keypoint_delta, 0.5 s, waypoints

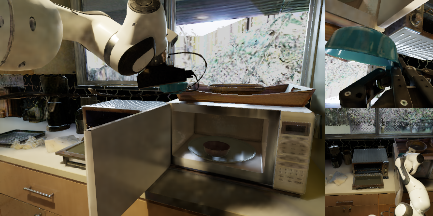R -15 34 724, 7 54 84, -99 15 -2, 5. Camera 426, 0 18 98, 100 1 0

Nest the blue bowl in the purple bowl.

R589602408498496502509495503
